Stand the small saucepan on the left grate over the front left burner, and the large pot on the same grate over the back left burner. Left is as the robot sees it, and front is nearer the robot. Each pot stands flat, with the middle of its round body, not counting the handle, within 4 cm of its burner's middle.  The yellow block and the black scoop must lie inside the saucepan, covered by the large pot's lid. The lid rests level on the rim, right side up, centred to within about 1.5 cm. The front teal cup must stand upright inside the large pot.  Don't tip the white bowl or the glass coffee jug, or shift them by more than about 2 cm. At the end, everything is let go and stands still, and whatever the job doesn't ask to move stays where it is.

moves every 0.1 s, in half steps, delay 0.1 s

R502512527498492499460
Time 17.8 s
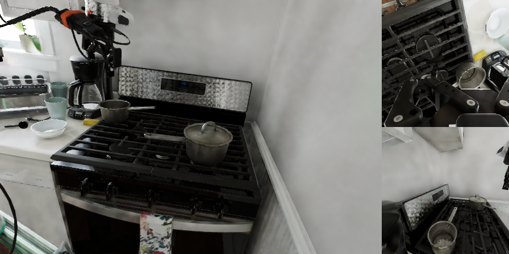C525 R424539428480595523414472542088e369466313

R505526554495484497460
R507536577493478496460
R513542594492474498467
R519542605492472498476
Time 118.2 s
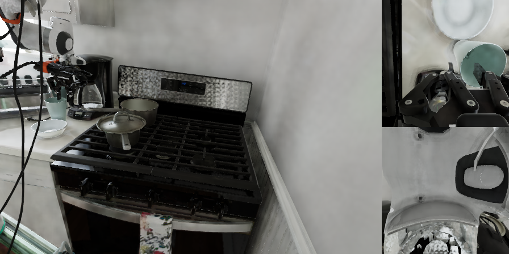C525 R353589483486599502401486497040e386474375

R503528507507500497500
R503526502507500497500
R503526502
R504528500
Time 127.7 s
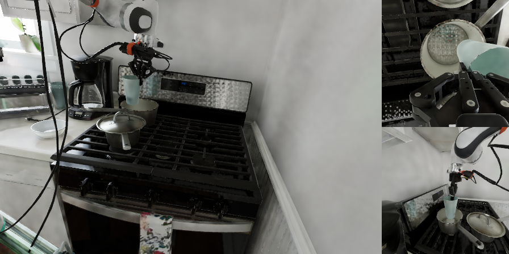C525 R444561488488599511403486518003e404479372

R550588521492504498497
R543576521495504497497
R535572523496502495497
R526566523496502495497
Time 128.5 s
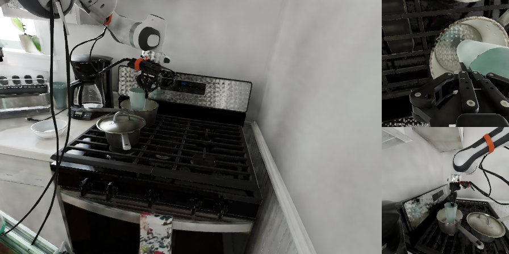C525 R450576489486599509403484520003e410485377

R515546514497500493497
R514544511497500493497
R514546511495500492497
R513546510495500492497
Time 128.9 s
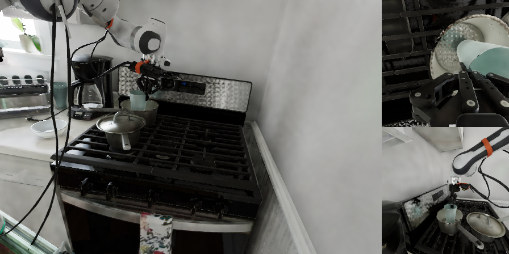C525 R450579490485599509404484521003e411486378

R511540509495500492497
R511536509498500492497
R511530509498500492497
R512528507497500493497
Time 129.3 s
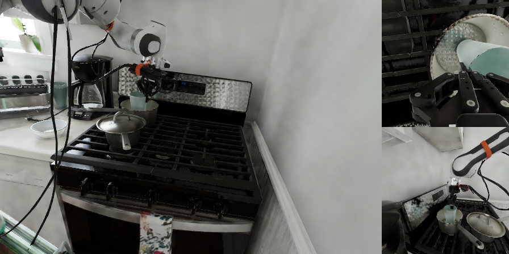C525 R450581490485599509403484520003e411487378

R513526506495500492497
R513526506495500492497
R509522508497502493497
R505516510
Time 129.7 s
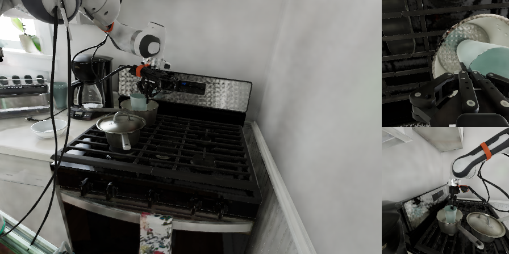C525 R451583490488599508403486520003e411487379

R503508507
R504500505
R502498504
R503500502
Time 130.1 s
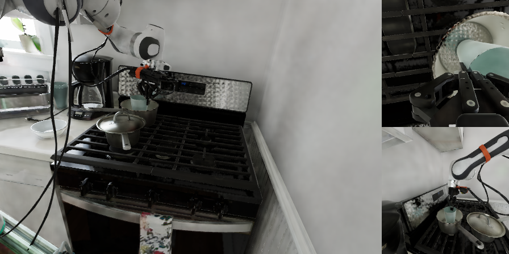C525 R452585491489599507403488521003e411488380

hold
hold
hold
hold
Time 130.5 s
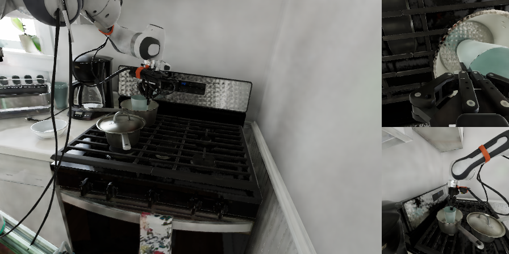C525 R452585491489599508403488521003e411488380

hold
hold
R498500499499498502527
R498500499499498502527
R498500499499498502525
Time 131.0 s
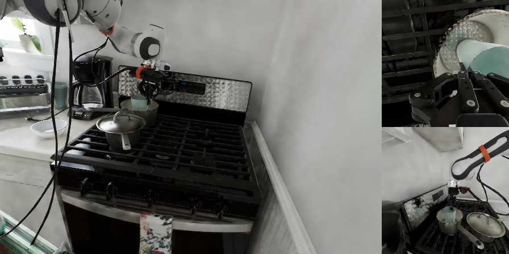C525 R452585491489599508403488521009e411488380

R498498499499498502516
R498496499500498500507
R497496498
R497496498
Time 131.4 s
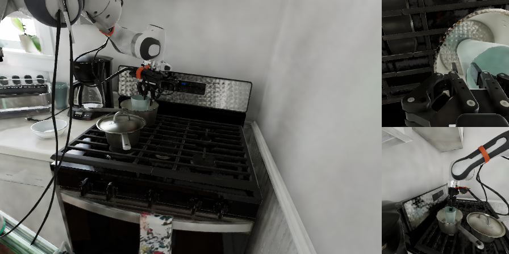C525 R452585492489599508403488521030e411488380

R498498496
R499498497
R499498497
R499498497
R499498497
R503462495
R507428492
R512396484
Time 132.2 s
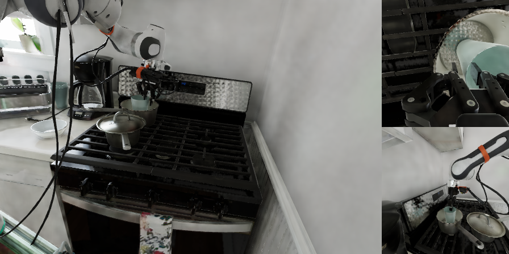C525 R452584491489599507403488521030e411488380

R513378478
R513378459
R515386444
R510426452
